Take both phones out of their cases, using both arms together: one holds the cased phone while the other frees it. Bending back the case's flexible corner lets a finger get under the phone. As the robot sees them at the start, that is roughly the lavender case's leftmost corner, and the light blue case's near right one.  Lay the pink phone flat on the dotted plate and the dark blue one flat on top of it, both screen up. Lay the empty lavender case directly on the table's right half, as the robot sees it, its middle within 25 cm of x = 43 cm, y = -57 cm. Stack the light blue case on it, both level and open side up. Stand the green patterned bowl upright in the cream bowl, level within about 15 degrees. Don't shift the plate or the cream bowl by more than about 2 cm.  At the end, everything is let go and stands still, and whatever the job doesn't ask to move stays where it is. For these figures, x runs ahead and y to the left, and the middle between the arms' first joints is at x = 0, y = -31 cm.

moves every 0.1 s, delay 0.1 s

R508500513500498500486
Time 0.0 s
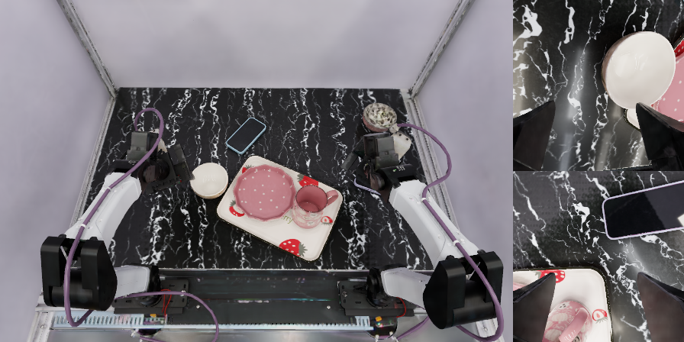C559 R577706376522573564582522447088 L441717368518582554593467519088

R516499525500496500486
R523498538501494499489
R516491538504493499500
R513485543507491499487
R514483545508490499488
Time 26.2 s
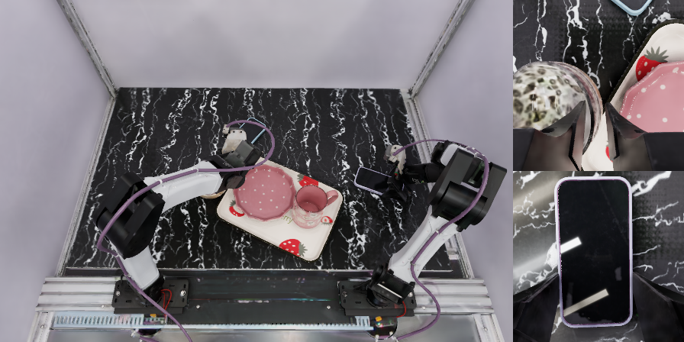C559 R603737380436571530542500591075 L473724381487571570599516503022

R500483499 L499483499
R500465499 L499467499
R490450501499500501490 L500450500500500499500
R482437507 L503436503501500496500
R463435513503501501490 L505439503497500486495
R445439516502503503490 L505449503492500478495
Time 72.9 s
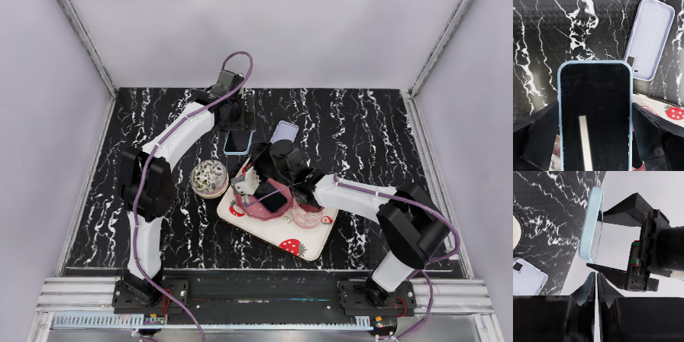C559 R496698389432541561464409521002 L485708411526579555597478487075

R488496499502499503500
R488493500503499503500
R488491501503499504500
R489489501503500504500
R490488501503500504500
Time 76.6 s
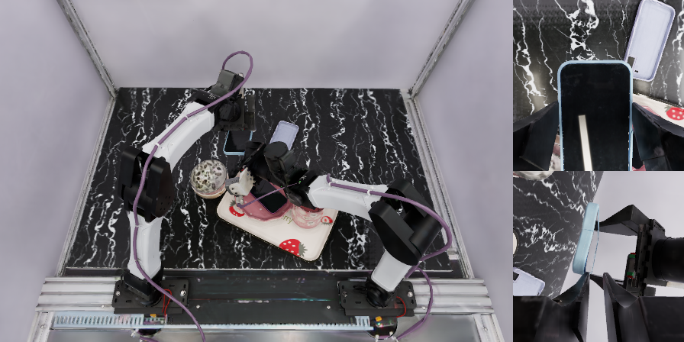C559 R492698389431539561466408519015 L485708411526579555597478486075

hold
R500500499500500500514
R500500499500500500514
R500501499500500499510
hold
hold
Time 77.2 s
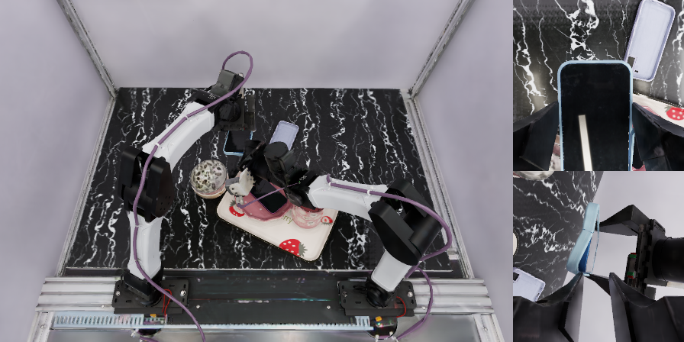C559 R492698389431538561466408519028 L485708411526579555597478486075

hold
R500500501500501500513
R499501502500501500513
R498501502500501500520
R496501503500500500512
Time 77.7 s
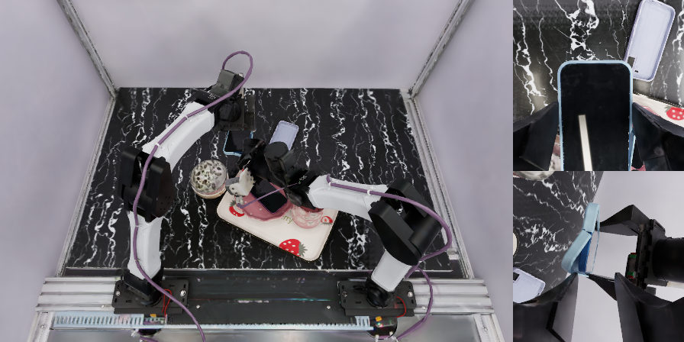C559 R492698389431538561466408519041 L485708411526579555597478486075

R496501503500500500509
R496501503
R496501503
R496501503
R496501503
R496501503
R496500503
R497498502
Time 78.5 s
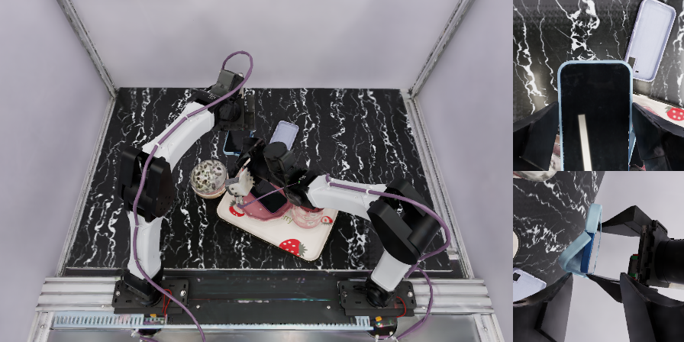C559 R492699389431539561465408520051 L485708411525579556597478487075

R497496501
R498494501
R498495501
R498496500
R499497499
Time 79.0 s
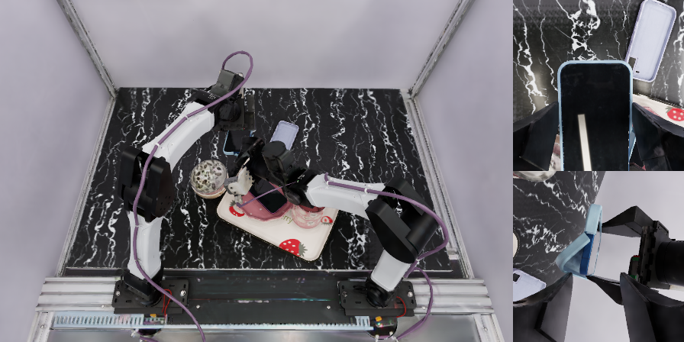C559 R492699390432539561465408520051 L484708412525579556597479487075

hold
hold
R498500501
R496501502
R494501503
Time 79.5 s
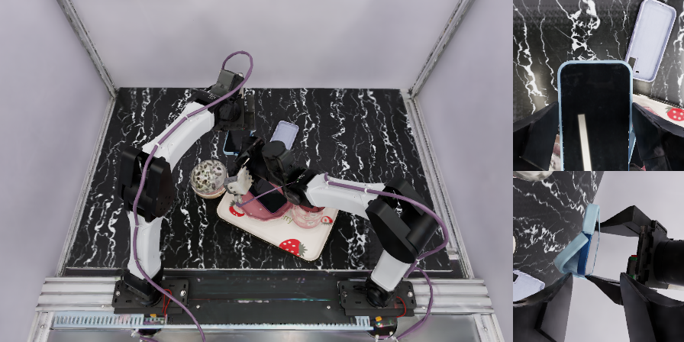C559 R492699390432539562466408520051 L484708412525579556597479487075

R492502505
R492503505
R495504504
R496505504
R496504504
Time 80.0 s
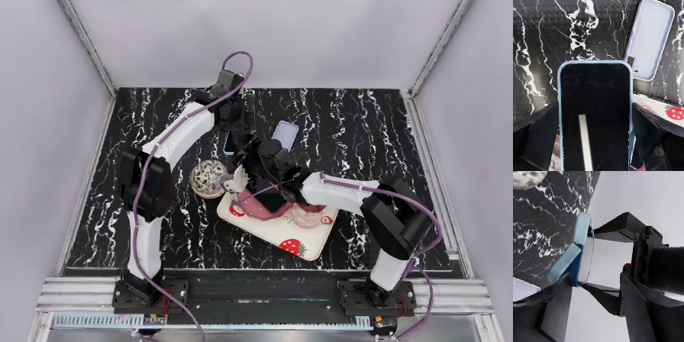C559 R489698392431538562466408519051 L485708411526579555597478486075

R496503503
R497503501
R499502500
R499502500
R499502500
R499502500
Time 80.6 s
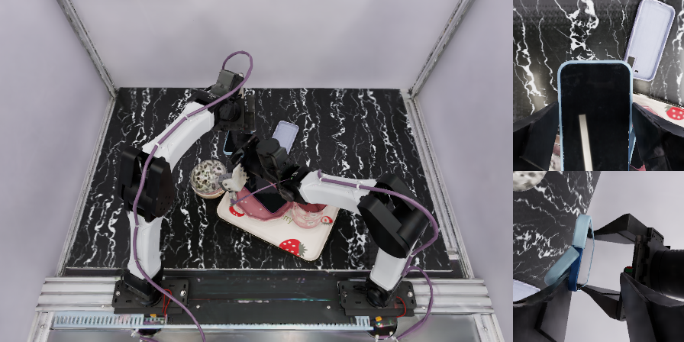C559 R488699393431538562466408519051 L485708411526579555597478486075

R500502500
R500502499
R500502499
R500502499
R500502499
R500502499
R500502499
R500502499
R500502499
hold
hold
R500502499
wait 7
R502506499500500499485
R504511498500500499485
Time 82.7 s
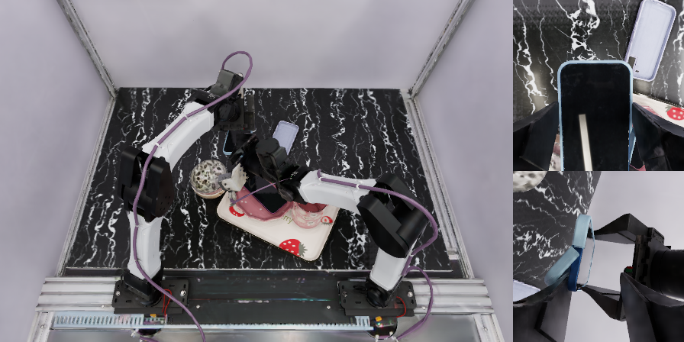C559 R488699393431538562466408519050 L484708411526579555597478486075

R505513497500500500468
R505511497501500501478
R504508498501500501469
R502501500502500502483
R501498500502499502490 L501499501
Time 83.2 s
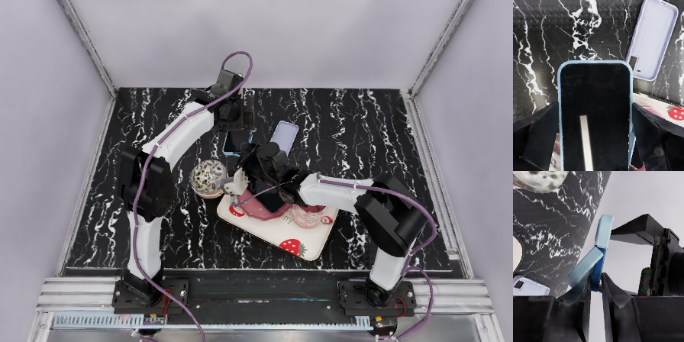C559 R489703392433541561464409521011 L484708411525580555597479487075

R501499500502499502490 L501499501
R501499500502499501490 L502499501
R500494501 L501499501
R500489502 L501499501
R499484502502500503490
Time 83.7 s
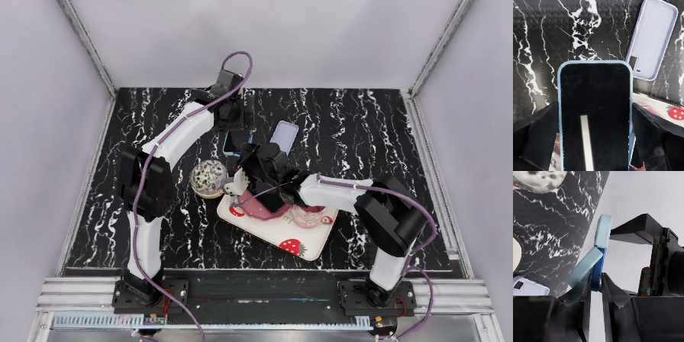C559 R489703392432540562465409521011 L484708411525580555597479487075

R499478503502500506490
R498473504503500509490
R497467504503501512490
R497467504504501512490
R497468504504500511490
R497469504505500509490
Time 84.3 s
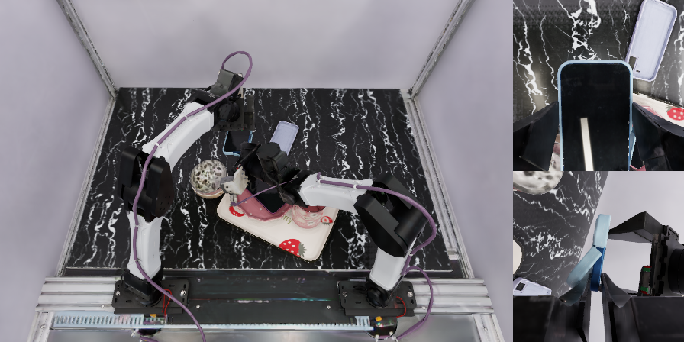C559 R489703392432539562468408523010 L484708411525579555597478487075

R497469503505499508490
R497470503505499508491
R497470503505499508491
R497470503505499508491
R497472502505499507491
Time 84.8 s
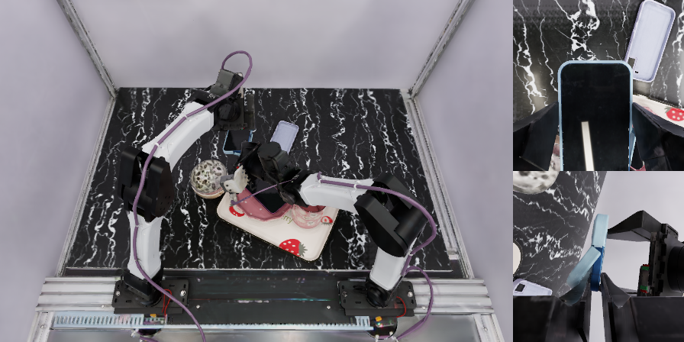C559 R489702392432538562470408524010 L485708412526579556597478487076

R497473501506499506491 L499501498
R496475501506499505492 L498502498
R496478501506499504492 L497503498
R496482501506499503492 L497506498498500503490
R497489501504499501493 L496506499498500503490
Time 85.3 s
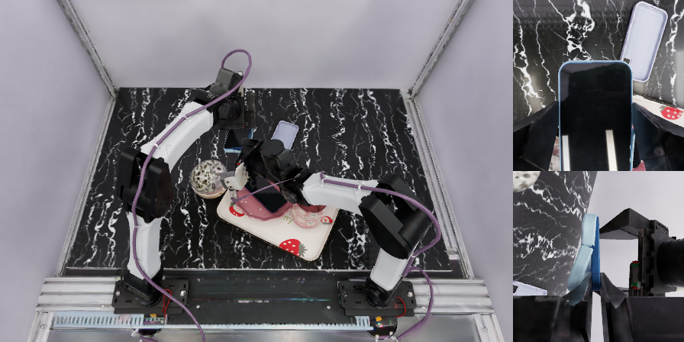C559 R489697392429533563475405521008 L486706412528578556596476486075

R499500501501500499493 L496506500498500503490
R501508502499501496493 L496506499498500503490
R501510501499501496493 L497507499498500502490
R501511501498501496493 L497509498498500502490
R502512501498501496493 L497509498498500502490
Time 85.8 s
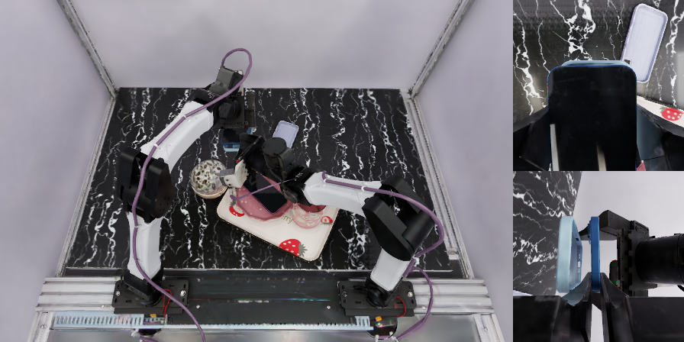C559 R488692393427527563478404517008 L485706412527577557596477486075

R502512501497502497493 L498509498498500502490
R502512501498502497493 L498508498
R502511501498502498493 L498506498
R502510502498501498493 L498503498
R503509502 L498501499
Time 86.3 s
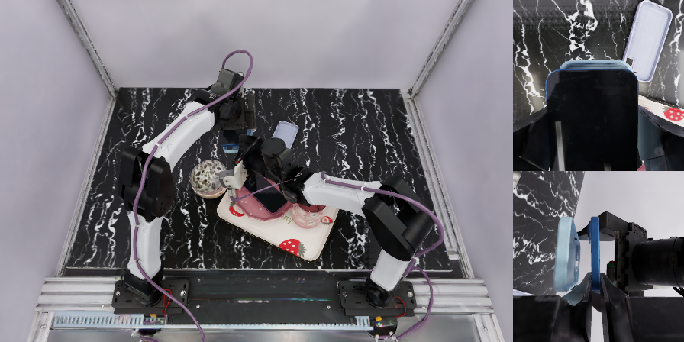C559 R488693392428529563477404517008 L485707412526579556596477487075

R503507502 L499501499
R502505502
R502503502
R502501502
hold
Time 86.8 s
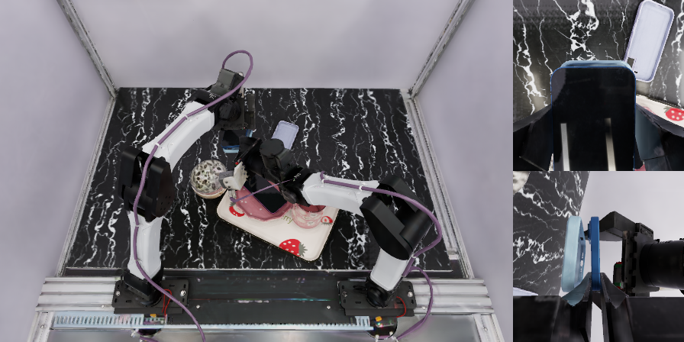C559 R488695392428531562475405519008 L485707412526579556597478487075

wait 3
R498497486 L501503504
R496495472 L502504510
R504493459500501501493 L503506516
R512491450500502501493 L504507521
R538484459500504503493 L506502524
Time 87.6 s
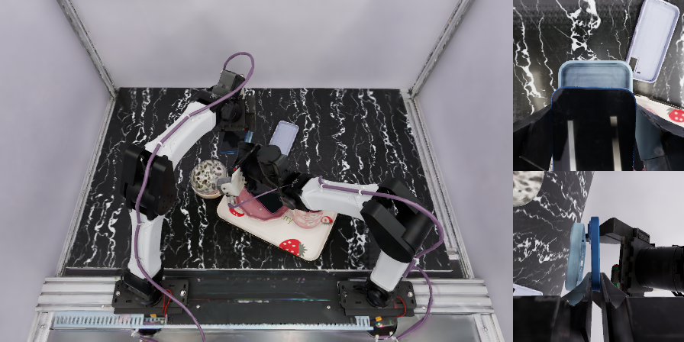C559 R487697386429533562473406519008 L485711413525580554597479487075

R560480475501508504493 L505497524
R577483487500510504493 L515501529507509500490
R589486496500514503493 L521512532512518504490
R589490499499514502493 L529524535515525506490
R581493493500511501493 L536529536517530507490
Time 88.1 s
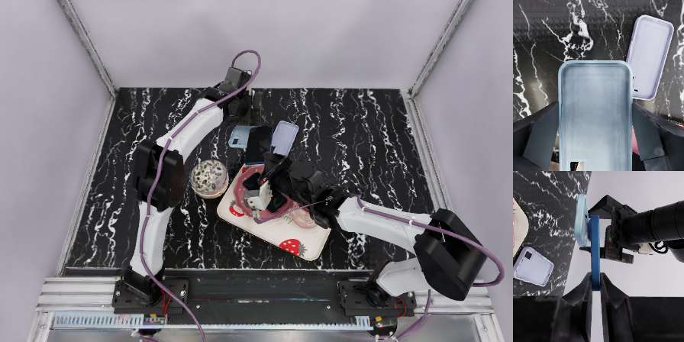C559 R509691376432531567477405521008 L489715422528578557596482478075

R570496491500507501493 L540528536519532506490
R562505487498504500493 L546520539522533504490
R556515486496502499493 L538501532520525500490
R553520485495501498493 L528486526516516497490
R552521484495501498493 L518476519512509496490
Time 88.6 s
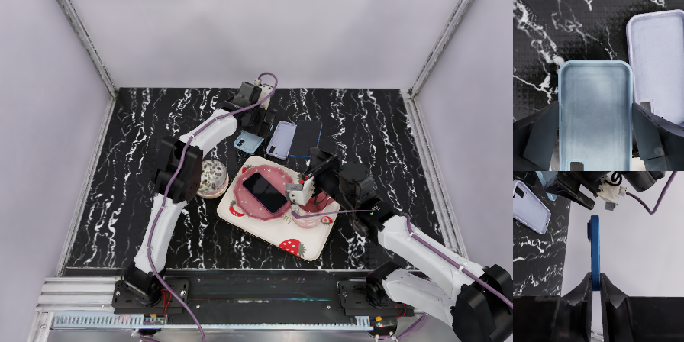C559 R538685376443526578485403521008 L498732432537575555585496448075

R550520484496500498493 L513473516510505495490
R548521484496499499493 L511476513508504495490
R547522485496498499493 L510480511506503495490
R526521486495496499493 L509482509505502495490
R505519488495493500493 L507486507504501496490
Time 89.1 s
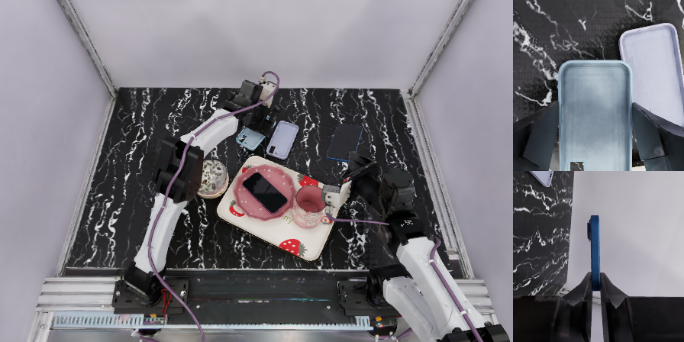C559 R563687374452526584487404523008 L501728435541570558582498443075

R487517489495490500493 L504494503
R486515491496491500493
R490514493497494500493
R492513494497495500493 L498501499
R494511495498496500493 L499501499
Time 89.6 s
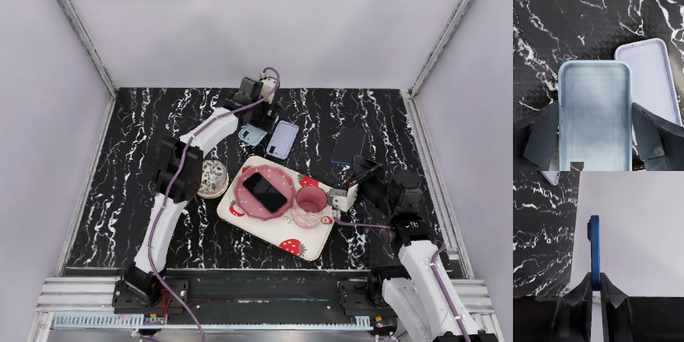C559 R564689372449528581486404525008 L502726437544567560582498442075

R496507496498497500493 L499501499
R497502498
L499501499
L499501499
L499501499
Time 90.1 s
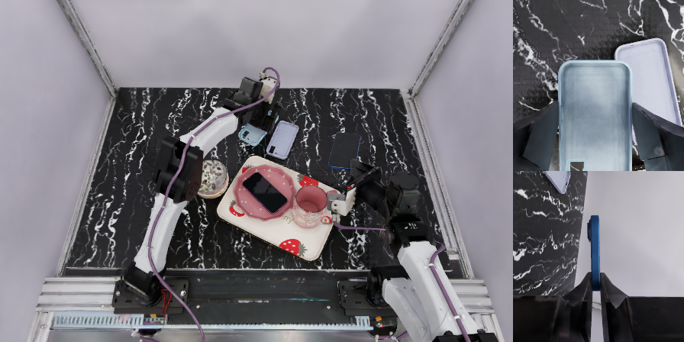C559 R562691371446530579485405526008 L502726437544567560582498442075

hold
hold
hold
hold
L499501499
hold
hold
L498501499
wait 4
L511503498
L522504497500499499490
L532506496501498499490
L540508497502498498490
L541513497502498499490
L537515500501496499490
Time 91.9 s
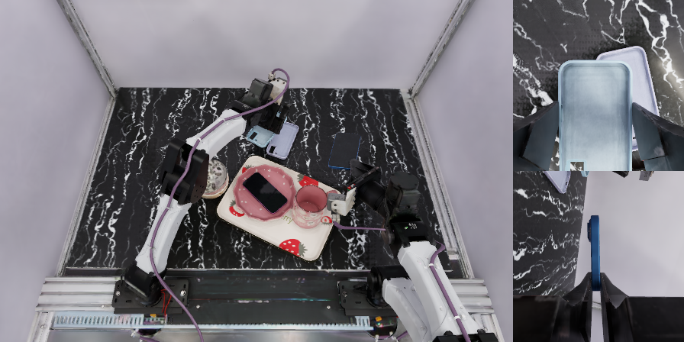C559 R562691371446530579485405526008 L511725435545566560581498442075

L523512504501496499490
L518512504501495499490
L515512503501496500490
L514511504501496500490
L509515505501497500490
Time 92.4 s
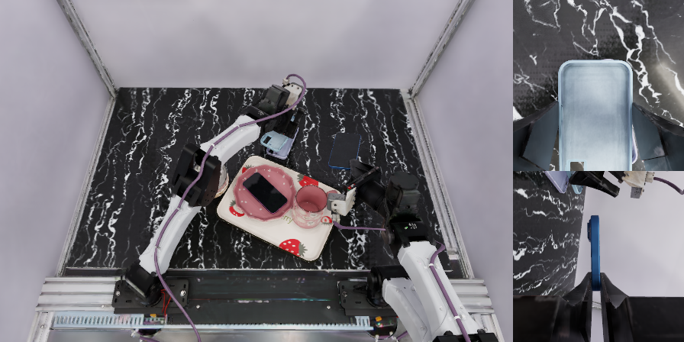C559 R562691371446530579485405526008 L521728433545565561582497442075

L506519502
L503520502
L501521503
L501523503
L501527502
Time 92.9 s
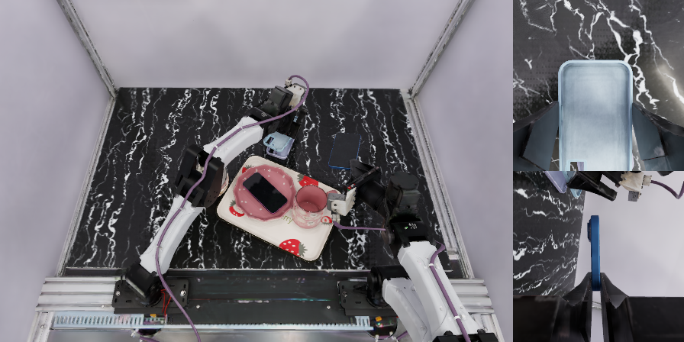C559 R562691371446530579485405526008 L523730434545564562582497443075

L500525502
L501524502
L501523502
L501521502
L501520502
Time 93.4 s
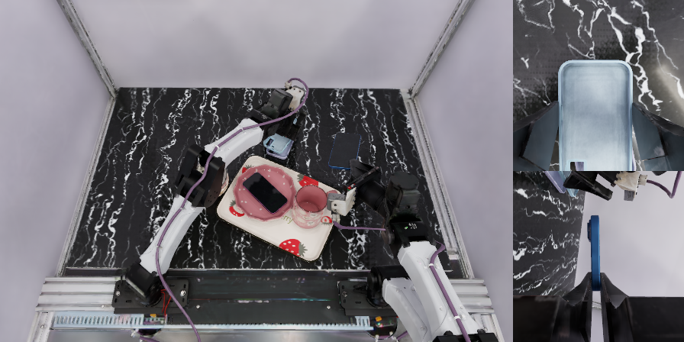C559 R562691371446530579485405526008 L523732434545564562583497444075

L500519502
L500519502
L500518500
L500512500
L500504500
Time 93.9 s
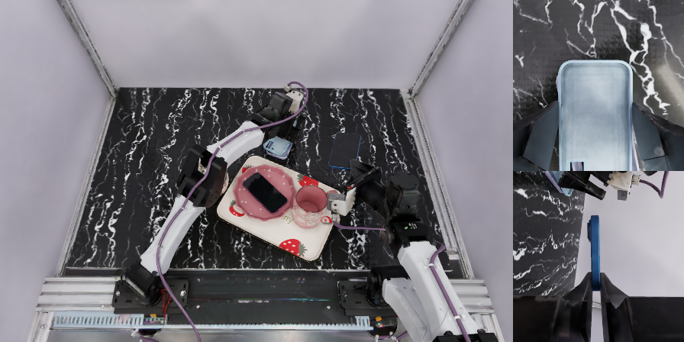C559 R562691371446530579485405526008 L523736435544564563583498444075

hold
hold
L501501500500500500514
L501501500500500500513
L501500500500500500513
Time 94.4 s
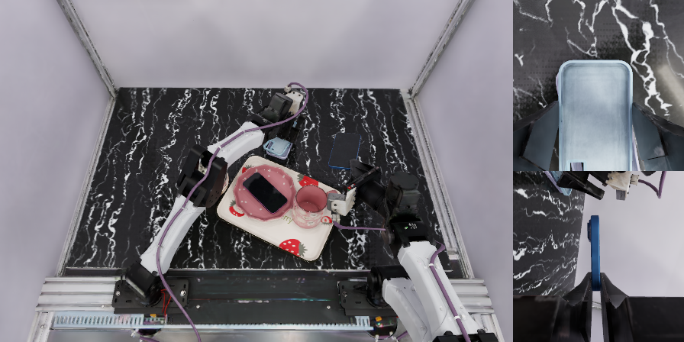C559 R562691371446530579485405526008 L523737435543564563583498445081

hold
L500498499
L499497500
L499497500
L499478500
L499459499
L492440492497498500500
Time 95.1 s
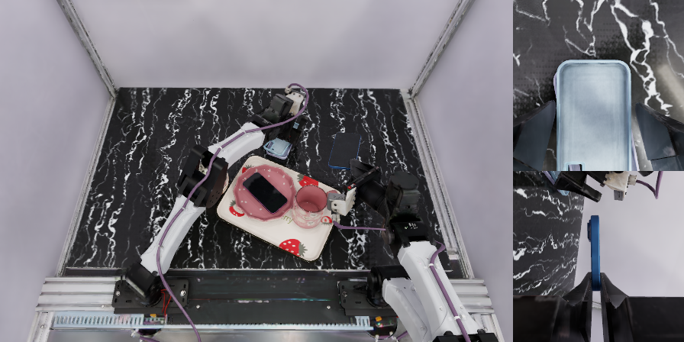C559 R562691371446530579485405526008 L523737434543565562583498445087

L486426487495496499500
L470427471489492499500
L458421460486489498500
R477498503500497500493 L452415453484487497500
R453497506500494500493 L447417451483485496500
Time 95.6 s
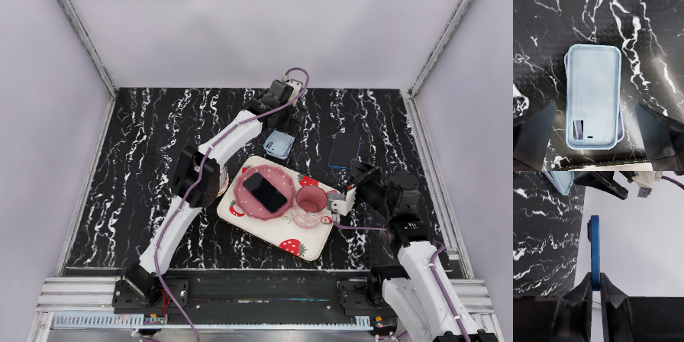C559 R562691371446530579485405526008 L519720426540571558586493450087

R432495509501491501493 L444433448480484497500
R430491512502493502493 L443449443476483498500
R438490515503497503493 L448462438473483498500
R442486515505499504493 L454467435473484498500
R445483513506499505493 L459469432474484496500
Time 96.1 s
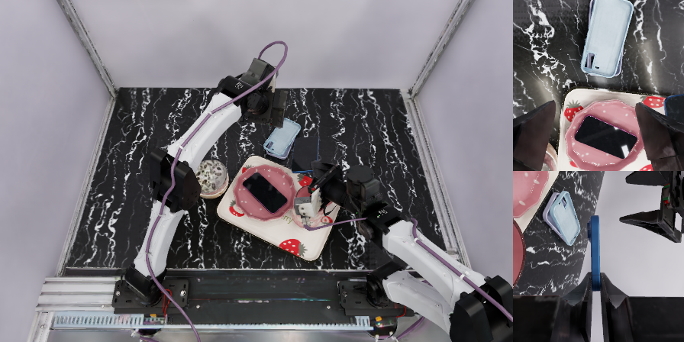C559 R537695371435537566476407528008 L503700411531581550593483468087

R446486511506499506493 L461470430474483496500
R448491508505499506493 L470475446481487496500
R448493507505498506493 L479483463487491497500
R447495506504498506493 L487492479491495498500
R446494505504497506493 L491498486493498499500
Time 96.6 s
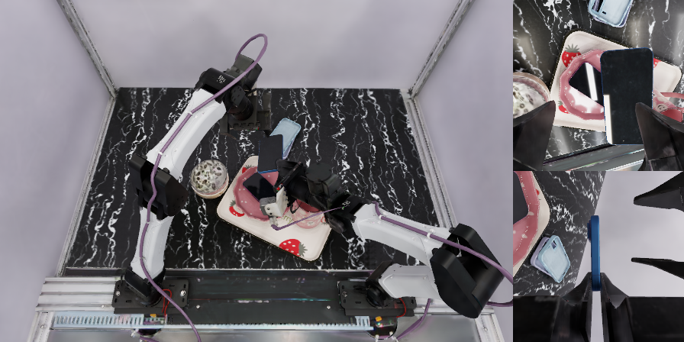C559 R512696373428536560473407524008 L493691392527589536596475490087

R463490505504499506493 L492497489495499499500
R482488505504501506493 L492496490496499499500
R498487505503503506493 L493496492497499500500
R502488505503504505493 L494495494
R502490504502503505493 L497492496
